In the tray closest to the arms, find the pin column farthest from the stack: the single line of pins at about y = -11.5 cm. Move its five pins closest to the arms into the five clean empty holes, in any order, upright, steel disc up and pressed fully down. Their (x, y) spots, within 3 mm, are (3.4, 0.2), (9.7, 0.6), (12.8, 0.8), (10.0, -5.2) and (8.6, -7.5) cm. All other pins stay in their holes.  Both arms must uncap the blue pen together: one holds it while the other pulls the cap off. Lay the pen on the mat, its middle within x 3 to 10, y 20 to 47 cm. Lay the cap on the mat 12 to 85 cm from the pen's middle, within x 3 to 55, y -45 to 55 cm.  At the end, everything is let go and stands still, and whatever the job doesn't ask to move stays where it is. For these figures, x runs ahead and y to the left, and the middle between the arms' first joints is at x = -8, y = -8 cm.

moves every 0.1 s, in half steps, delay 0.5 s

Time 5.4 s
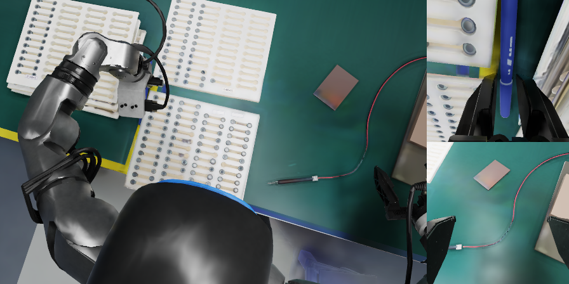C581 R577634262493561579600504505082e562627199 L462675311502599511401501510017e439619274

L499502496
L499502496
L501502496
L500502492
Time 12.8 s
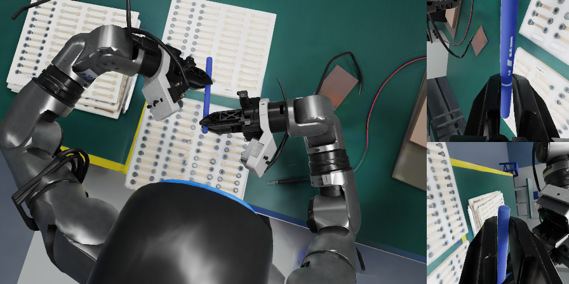C581 R494634279404529496471408525009e549633242 L498640298576564492436575484009e434616272

R498490468
R494492479
R500498492
hold
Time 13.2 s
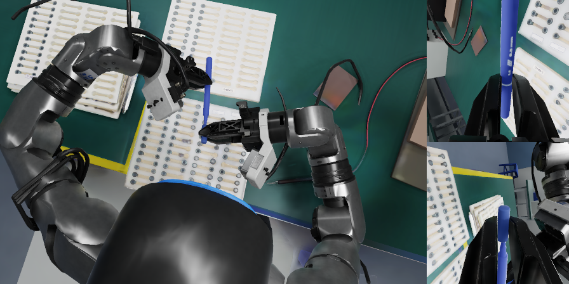C581 R494633273404528496471408526009e551634238 L498640299576564492435574483009e434616272

hold
hold
R524514504501504479492 L456504491504488522492
R547528506501506458492 L411506484505474544492
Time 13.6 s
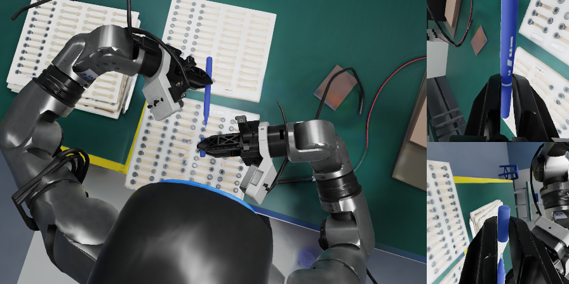C581 R494632268404529495471408525009e554634234 L498640299576564492435574483009e433616271

R564534508502508444492 L382508475507464556492
R564534506501506442492 L388504470506462554492
R564534506499506442492e544440503 L388504470506462554492
R564534506499506442492e540436504 L390502473508462554492
R566538505501508440492 L390516473502458547492
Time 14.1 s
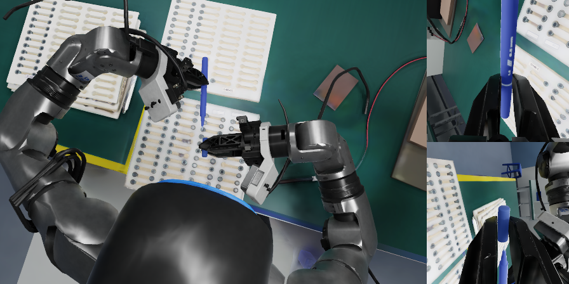C581 R496633269407535497465410525009e556632234 L493641298571570497430569482009e431613269

R562538506499508442492 L390530473496452540492
R566546507499510440492 L387552472485440529492
R571552510497512441492e512462507 L388564474479432522492
R570566508494514439492e508468508 L383572473475428517492
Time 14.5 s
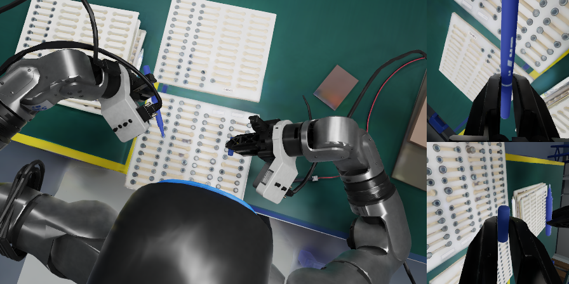C581 R507639270425566501436428526009e563624235 L471641294539591515415542467009e421595256

R572574508492516440492 L379572472476426519492
R563580504492516446492 L378570476480430518492
R562578508493516448492 L386570476482434517492
R548572510496512462492e490504517 L411574484487454514492
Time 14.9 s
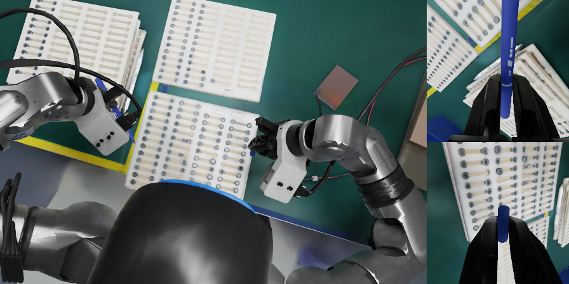C581 R518647271452588502416454529009e567617236 L452645290512597521420522444009e423581247

R535570507497508474492e491502515 L431576489490472511492
R524560504500504485492 L451572496494488508492
R513552503500504492492 L456566497496494507492
R507536504 L466552497498496507492
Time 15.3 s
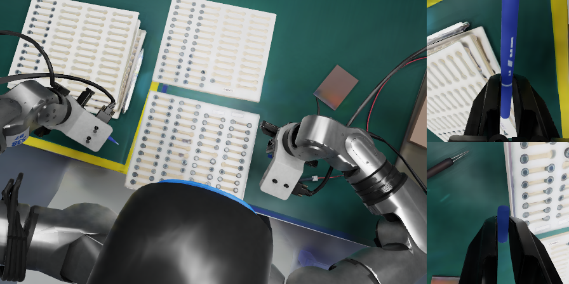C581 R528659271483599500408485536009e567614238 L435657286498599510447507416009e423583249

R508528506 L471540493498498509492
R508516506 L479524491498498507492
R505508505e501492504 L480514489496498507492
R505500505e503490503 L480506489496498507492
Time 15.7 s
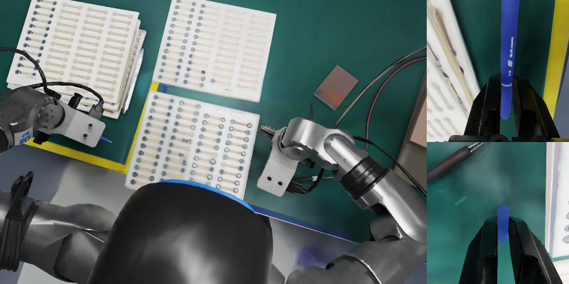C581 R533671271497600498408498540009e565616240 L427669285495600505461503408009e421591252

R505498503 L482506488495498505492
R503498503 L484506488495498505492
R503498503 L484506488495498505492
R503498503 L487504491
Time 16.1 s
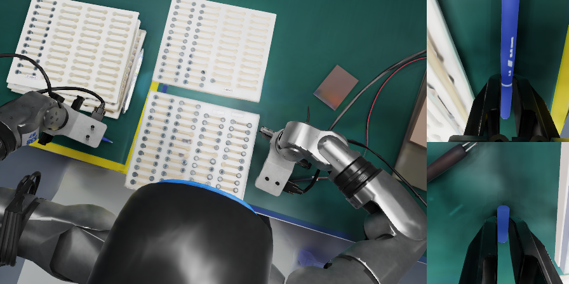C581 R533675272498600498409499541009e564618240 L426675286494600506461503408009e420596254

R503498503 L492504494
L495502495
L497502497
hold
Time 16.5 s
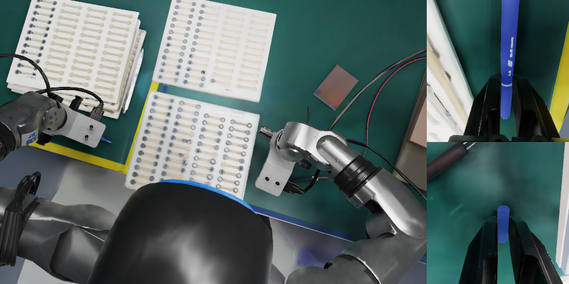C581 R533675272499600498409500540009e564617240 L425675286493600505462502408009e420596254

hold
hold
hold
R500500500500500500514 L500500500500500500516
